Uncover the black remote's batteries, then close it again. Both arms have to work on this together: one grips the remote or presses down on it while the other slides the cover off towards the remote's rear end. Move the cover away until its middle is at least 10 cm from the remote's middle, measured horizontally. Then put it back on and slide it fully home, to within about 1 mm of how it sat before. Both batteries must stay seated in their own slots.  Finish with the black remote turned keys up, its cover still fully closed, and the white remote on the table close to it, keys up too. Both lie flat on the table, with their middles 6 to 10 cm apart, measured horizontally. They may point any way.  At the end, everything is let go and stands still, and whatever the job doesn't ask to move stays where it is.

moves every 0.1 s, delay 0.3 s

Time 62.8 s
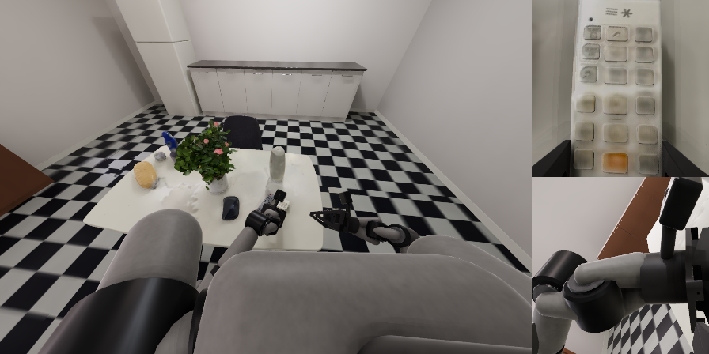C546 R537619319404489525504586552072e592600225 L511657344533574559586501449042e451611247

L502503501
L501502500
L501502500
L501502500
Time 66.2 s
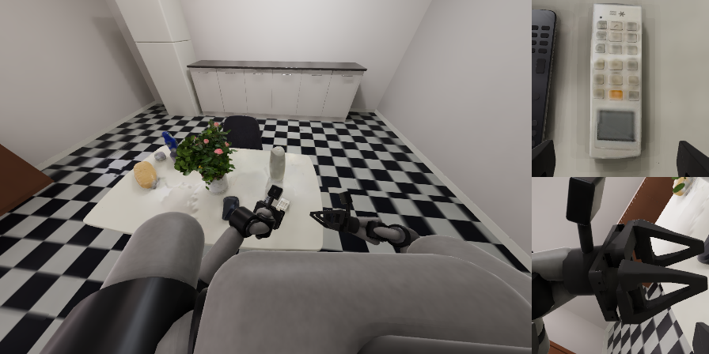C546 R537619319404489525504586552072e592600225 L505638334534573559586500449059e440607243

hold
hold
hold
hold
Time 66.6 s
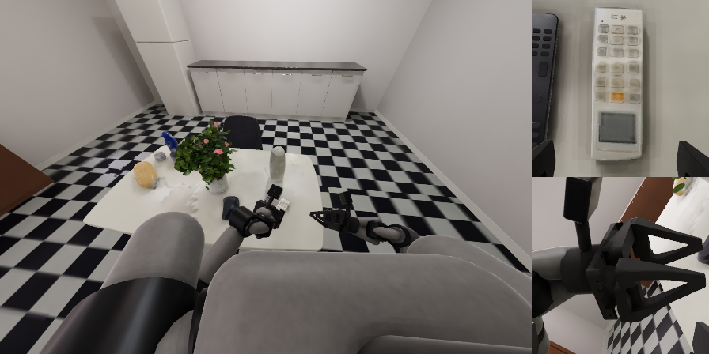C546 R537619319404489525504586552072e592600225 L505638334534573559586501449059e440607243

hold
hold
hold
hold
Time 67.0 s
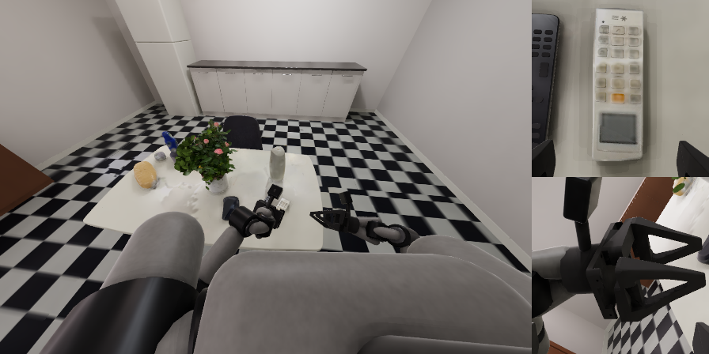C546 R537619319404489525504586552072e592600225 L505637334534573560586501449059e440607243

hold
hold
hold
hold
